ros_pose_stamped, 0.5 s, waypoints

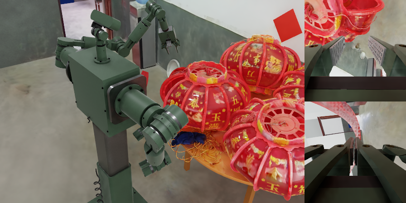R 382 272 262, 31 93 -19, -19 -14 -97, 2. L 694 239 541, 50 20 -84, -68 69 -24, 49. Base. Head 0 34. Camera -478 -973 1298, 53 64 -56, 77 -64 0
right_pose: {position: {x: 0.3825, y: 0.2724, z: 0.2619}, orientation: {x: -0.751, y: 0.173, z: -0.058, w: 0.634}}
right_gripper: {position: 0.0016}
left_pose: {position: {x: 0.6942, y: 0.2395, z: 0.5411}, orientation: {x: -0.392, y: 0.876, z: -0.010, w: 0.282}}
left_gripper: {position: 0.0486}
base: {forward: 0.0000, left: 0.0000, turn_left: 0.000}
head: {pan: 0.001, tilt: 0.588}

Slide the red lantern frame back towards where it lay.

right_pose: {position: {x: 0.3753, y: 0.2746, z: 0.2584}, orientation: {x: -0.746, y: 0.209, z: -0.028, w: 0.632}}
right_gripper: {position: 0.0000}
left_pose: {position: {x: 0.7147, y: 0.2265, z: 0.5331}, orientation: {x: -0.358, y: 0.881, z: 0.009, w: 0.308}}
left_gripper: {position: 0.0504}
base: {forward: 0.0002, left: 0.0001, turn_left: 0.000}
head: {pan: 0.004, tilt: 0.589}
